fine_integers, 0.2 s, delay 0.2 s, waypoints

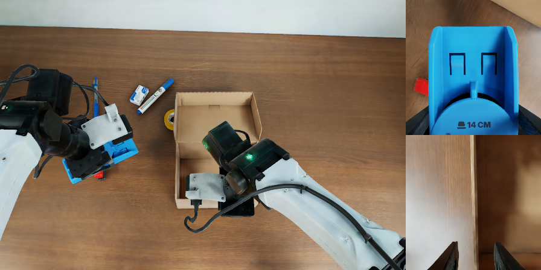R 223 -58 94, -1 13 -99, 100 2 0, 29. L 292 205 166, 17 -27 -95, -85 -52 -1, 55. Camera 58 6 811, 40 -1 -91, 3 -100 2
22334,-5828,9395,-21289,-21756,-1341,2941,29199,20456,16609,25803,-14526,4240,5464

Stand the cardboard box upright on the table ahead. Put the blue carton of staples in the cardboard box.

23387,-7070,16506,-21930,-20226,-2608,2966,29152,20185,16481,25905,-14423,4183,1446
